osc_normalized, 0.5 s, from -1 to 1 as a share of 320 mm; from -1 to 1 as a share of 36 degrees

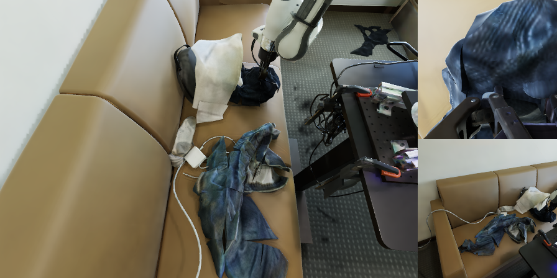R 393 -367 113, 1 0 -100, 9 100 0, 41. Camera 568 312 789, 5 -44 -89, -100 -9 -1

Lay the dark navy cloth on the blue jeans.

[-0.037, 0.029, 0.208, 0.001, -0.006, -0.058, 0.99]
